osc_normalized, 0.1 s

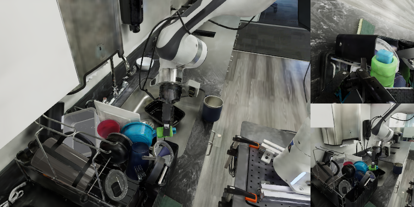R 451 135 182, -22 72 -66, -10 65 75, 56. Camera 308 590 705, 29 -71 -63, -92 -38 0

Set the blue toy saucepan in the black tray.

[-0.002, 0.001, 0.002, 0.000, 0.000, 0.000, -0.27]
